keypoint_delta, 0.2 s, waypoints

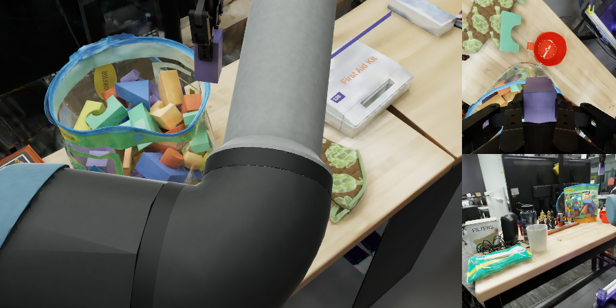R -33 470 619, -2 99 -12, -17 -13 -98, 31. Camera 892, 0 76 65, 100 0 0

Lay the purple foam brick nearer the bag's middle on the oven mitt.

R551560540493496470503504530
